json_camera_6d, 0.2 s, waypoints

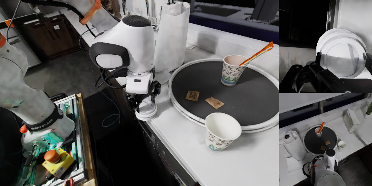R 25 56 577, 10 67 74, 83 -46 31, 76. Camera 476, -16 -72 -68
{"arm": {"position": [0.025, 0.056, 0.577], "rotation": [-0.544, -0.584, 0.603, 0.833, -0.459, 0.308], "gripper": 0.076}}

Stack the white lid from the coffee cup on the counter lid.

{"arm": {"position": [0.021, 0.054, 0.582], "rotation": [-0.548, -0.590, 0.593, 0.830, -0.471, 0.298], "gripper": 0.066}}
